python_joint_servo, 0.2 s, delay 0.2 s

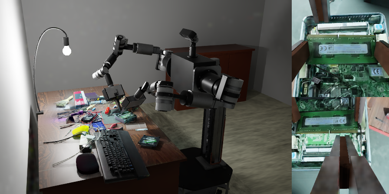R joints 9 81 -24 -67 143 58 -73, 492 -87 75, -21 53 -82, 93 36 0, 0. L joints -15 88 21 -105 -67 37 -49, 459 -54 68, 26 -59 -77, -93 -36 -5, 63. Camera 947 1676 824, -32 -88 -34, -94 34 0
right.servo_j([0.165, 1.415, -0.424, -1.161, 2.503, 1.020, -1.281])
right.gripper.move(0.000)
left.servo_j([-0.265, 1.531, 0.362, -1.825, -1.163, 0.644, -0.860])
left.gripper.move(0.063)

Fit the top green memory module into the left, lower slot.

right.servo_j([0.173, 1.407, -0.429, -1.200, 2.498, 0.994, -1.261])
left.gripper.move(0.059)
